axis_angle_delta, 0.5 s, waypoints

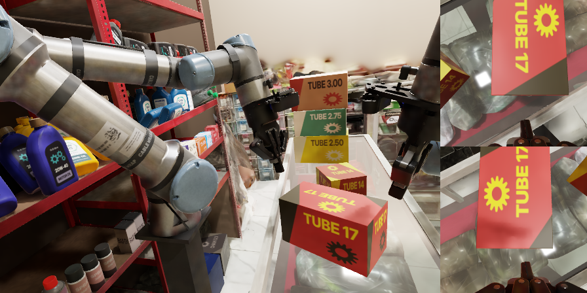R -74 -126 155, 13 24 -96, 88 -47 0, 0. L 44 92 155, -13 -25 -96, -88 47 0, 0. Camera -561 1 405, 89 35 -28, 32 -94 -15

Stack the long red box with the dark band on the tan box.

right position: -1.5 0.0 -0.8; rotation: -0.08 0.08 -0.99 0.7
left position: -1.3 0.1 -0.8; rotation: 0.17 -0.05 -0.98 0.5; gripper: 0.0
